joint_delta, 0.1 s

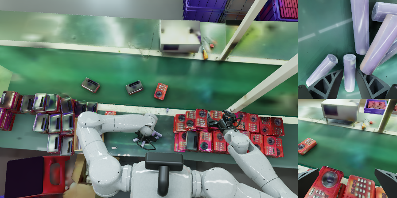R joints -6 21 -29 -132 72 9 -11, 366 -315 226, 79 21 -58, 27 -96 1, 89. L joints 30 -57 15 -104 -149 31 73, 211 90 17, -23 9 -97, -33 -94 0, 29. Camera 29 48 1366, 33 2 -94, 7 -100 0

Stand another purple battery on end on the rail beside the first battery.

L486492521505493495487471
